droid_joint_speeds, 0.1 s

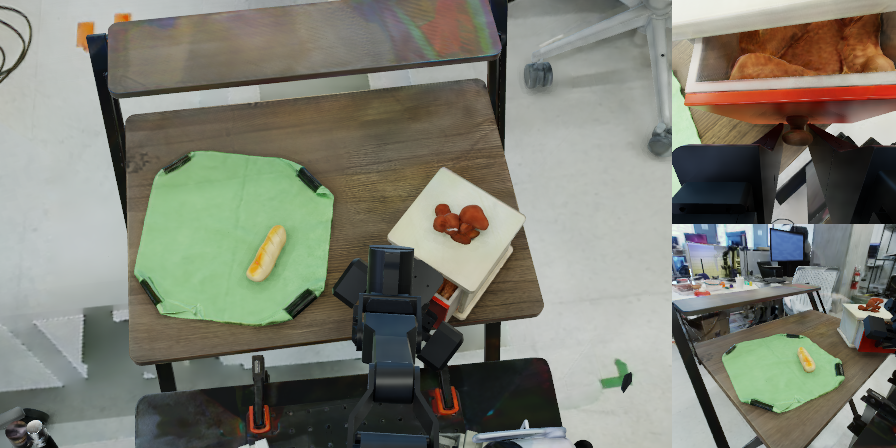R joints -7 95 38 -2 9 33, 345 -72 47, 50 -23 -84, -63 -76 -17, 17. Camera -125 57 1204, 47 -3 -88, -6 -100 0

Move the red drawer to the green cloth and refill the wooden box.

[0.05, -0.06, -0.06, 0.00, 0.02, 0.04, 1.00]
